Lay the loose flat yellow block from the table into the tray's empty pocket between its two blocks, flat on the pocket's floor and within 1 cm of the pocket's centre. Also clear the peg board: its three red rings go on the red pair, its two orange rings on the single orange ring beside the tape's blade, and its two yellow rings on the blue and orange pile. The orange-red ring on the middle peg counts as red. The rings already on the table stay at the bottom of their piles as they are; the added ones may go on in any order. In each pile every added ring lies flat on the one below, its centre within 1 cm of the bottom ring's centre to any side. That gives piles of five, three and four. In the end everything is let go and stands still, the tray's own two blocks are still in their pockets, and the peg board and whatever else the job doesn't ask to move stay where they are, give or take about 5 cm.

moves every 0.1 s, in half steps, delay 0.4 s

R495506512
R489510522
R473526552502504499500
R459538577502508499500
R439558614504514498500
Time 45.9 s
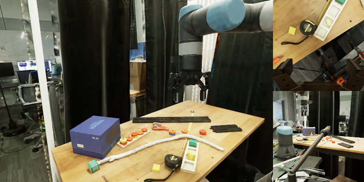C514 R544545383500600495600501505085

R425576644504518498500
R412592666504522498500
R405602679502526499500
R400612686502528499500
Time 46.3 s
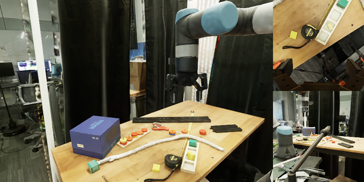C514 R540549391500600496600500502085

R399616689502530499500
R399622689502532499500
R399626689502532499500
R401628685502530499500
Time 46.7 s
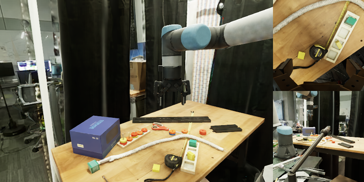C514 R529560412500600497600500492085

R402630682504528498500
R413622664504524500500
R423612647504522500500
R439590614502516499500
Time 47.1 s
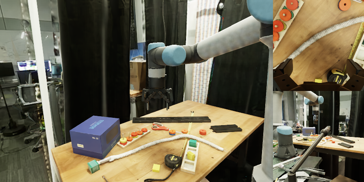C514 R517574435500600498598500479085

R454570586500510500500
R470548556
R482530531
R490518516
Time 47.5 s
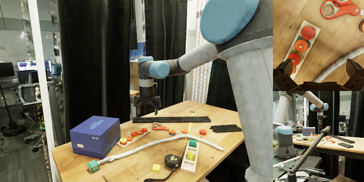C514 R508586452499600500596500471085

R494510505
R496506502
R497506499
R497504499
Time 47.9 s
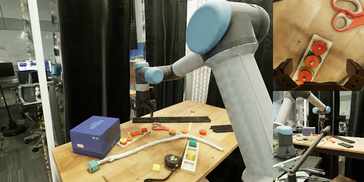C514 R505591459499600500595500468085

hold
hold
hold
hold
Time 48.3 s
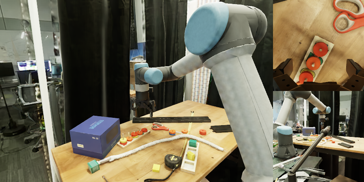C514 R504592459500600499595500468085

hold
R502508499500500500463
R504518500500500500463
R504538500500500500463
R506558499
R506570499500500500478
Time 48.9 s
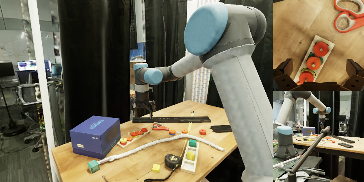C514 R504592459499600499595500468085

R508576498500500500494
R508574498
R506568499
R506560499
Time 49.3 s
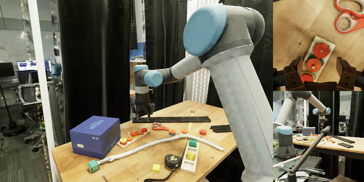C514 R504598459499600500595501468048

R506550499
R506540499
R506530499
R506522499
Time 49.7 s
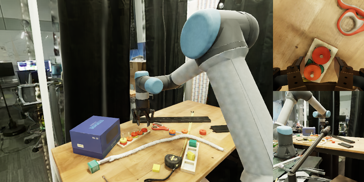C514 R504605459499600500595501469048

R506514499
R506510499
R506506499
R506506499
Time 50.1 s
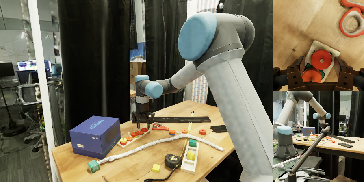C514 R504609459499600500595501469048

R504504500
R504504498
hold
hold
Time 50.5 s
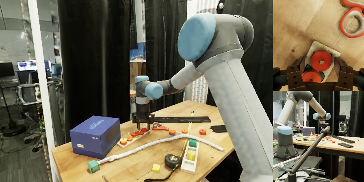C514 R505610459499600500595501469048

hold
hold
hold
R498498501500500500467
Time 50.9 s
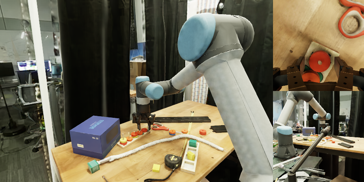C514 R505610459499600500595500468048

R498498501500500500467
R498496501500500500467
hold
R498488501500500500482
R498480501500500500482
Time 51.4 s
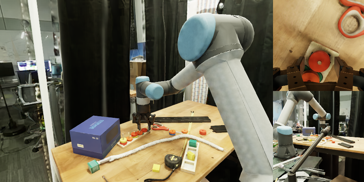C514 R505610459499600499595500468041

R498454501500500500482
R498430501
R529414496
R559406492
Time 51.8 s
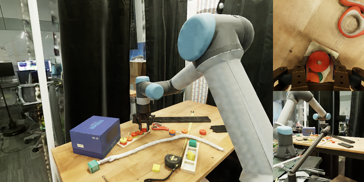C514 R505610459500600499595500468033

R612422486
R656440476
R691462470
R711478464
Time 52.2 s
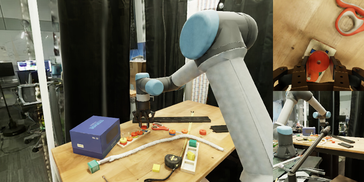C514 R507603459500600499595500468033

R723488462
R727494461
R725496461
R722498461
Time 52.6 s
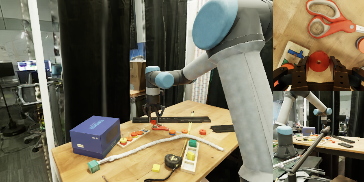C514 R526596456500600499595500468033

R700498465
R680498469
R636498476
R601498482
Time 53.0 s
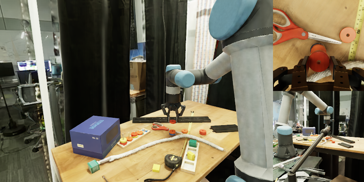C514 R553596452499600499595500468033

R565498487
R543498492
R524498494
R514498497
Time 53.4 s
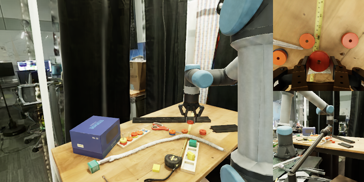C514 R573596449499600499595500468033

R508498498
R504496498
R504496498
R502496499
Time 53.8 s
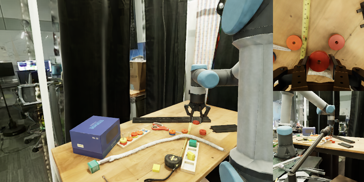C514 R578596448499600499595500468033

hold
hold
hold
hold
hold
